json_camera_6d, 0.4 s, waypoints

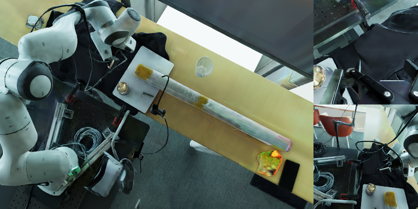R -267 -212 1399, -52 42 74, -50 -85 13, 88. Camera 1480, 1 -13 -99
{"arm": {"position": [-0.267, -0.212, 1.399], "rotation": [-0.688, 0.305, -0.659, -0.505, -0.853, 0.132], "gripper": 0.088}}

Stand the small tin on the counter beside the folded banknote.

{"arm": {"position": [-0.134, -0.110, 1.392], "rotation": [-0.641, 0.384, -0.664, -0.589, -0.801, 0.105], "gripper": 0.088}}
